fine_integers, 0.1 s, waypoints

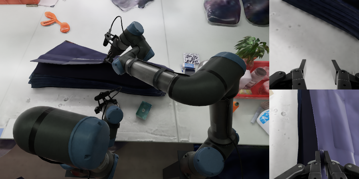R 552 221 229, 1 60 -80, 100 -8 -4, 9. L 326 227 78, 54 36 -76, 55 -83 0, 44. Camera -110 28 1009, 51 1 -86, 4 -100 1
55240,22113,22921,-19292,-17602,-6000,882,32639,22679,7829,-26590,-7982,-9692,4405

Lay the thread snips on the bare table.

49823,22552,13193,-19348,-17721,-6387,0,32698,25504,8534,-26647,-8037,-9673,4384
